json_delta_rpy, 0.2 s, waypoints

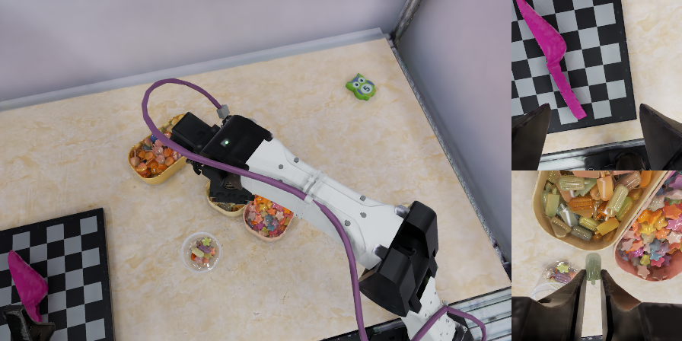R 352 -10 109, 23 -5 -97, -31 -95 -3, 13. L 200 349 197, 62 -11 -78, -16 -99 1, 85. Camera 152 0 740, 36 -10 -93, -24 -97 1

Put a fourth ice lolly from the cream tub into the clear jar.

{"right": {"position": {"x": -63.0, "y": 77.6, "z": 10.0}, "rotation": {"roll": -2.2, "pitch": -3.5, "yaw": 57.8}, "grip": 0.00}, "left": {"position": {"x": -0.1, "y": -0.2, "z": -0.3}, "rotation": {"roll": 0.4, "pitch": -0.5, "yaw": -0.3}, "grip": 1.00}}
